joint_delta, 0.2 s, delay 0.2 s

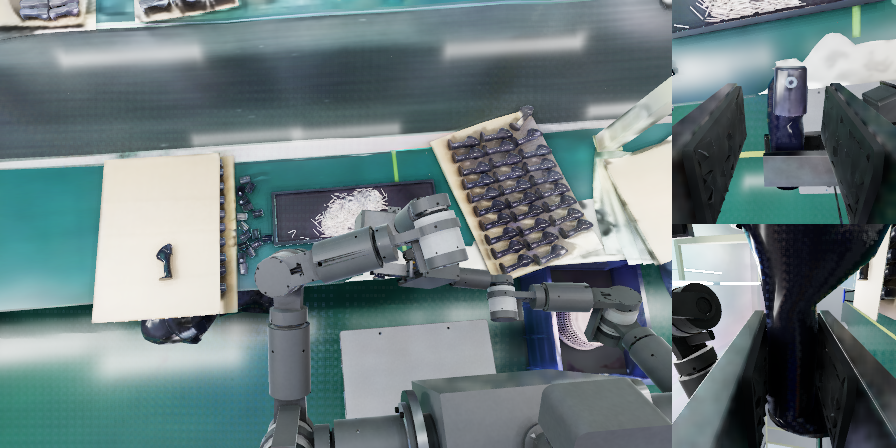R joints 138 -93 -1 78 56 18 -96, 323 186 191, 14 97 19, 1 19 -98, 17. L joints -18 93 -16 -73 -99 114 -71, 374 170 245, 7 10 -99, -14 -98 -11, 32. Camera 168 293 1139, 27 -2 -96, -8 -100 0

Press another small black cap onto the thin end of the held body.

R500500500500500500500483 L493502497506496504502501
